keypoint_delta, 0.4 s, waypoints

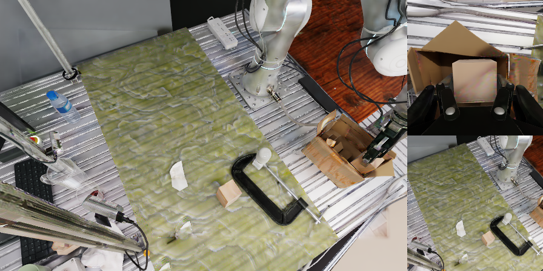R 600 743 297, 4 96 -27, -83 -12 -55, 60. Camera 894, 3 89 46, 100 -4 0

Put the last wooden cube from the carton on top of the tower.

R501484498466495477534504522
